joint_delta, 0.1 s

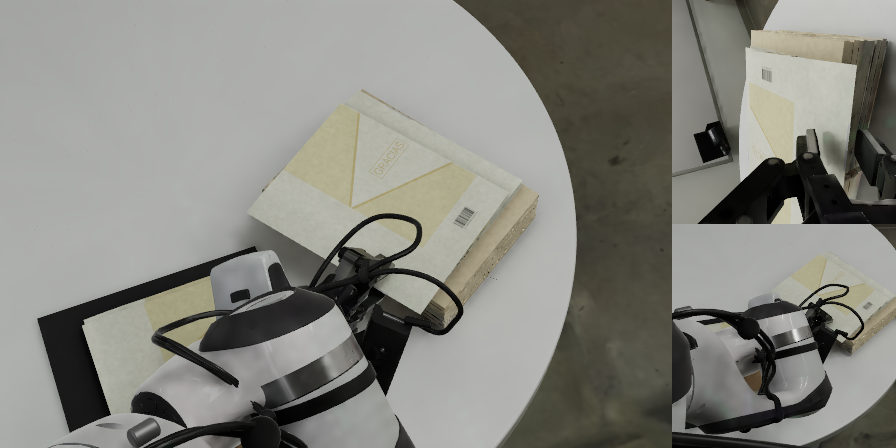R joints 84 79 -53 -124 -36 173 51, 549 80 68, 59 -62 -51, -37 35 -86, 33. Camera 1 217 1032, 54 -9 -84, -17 -98 0

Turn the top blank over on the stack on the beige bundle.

R506524489509502516515497
